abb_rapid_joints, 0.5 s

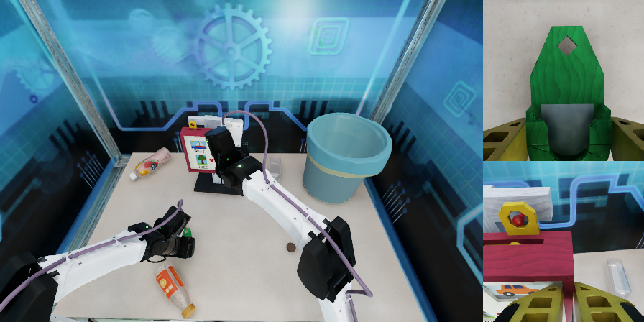R joints 39 120 116 -24 39 18, 515 -21 308, 93 -5 -37, -6 -100 -1, 7. L joints -32 89 48 -30 -9 -26, 282 161 51, 35 -3 -93, -9 -100 0, 56. Camera -42 -63 807, 69 3 -72, 2 -100 -1
T_ROB_R: MoveAbsJ [39.2,119.7,116.2,-24.1,39.4,18.1], vmax, fine, tool0;
T_ROB_R: g_MoveTo 6.7;
T_ROB_L: MoveAbsJ [-31.6,88.7,48.0,-30.0,-8.8,-25.6], vmax, fine, tool0;
T_ROB_L: g_MoveTo 55.6;

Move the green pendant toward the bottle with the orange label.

T_ROB_R: g_MoveTo 0.0;
T_ROB_L: MoveAbsJ [-44.1,94.8,55.3,-35.7,-13.3,-42.1], vmax, fine, tool0;
T_ROB_L: g_MoveTo 14.3;
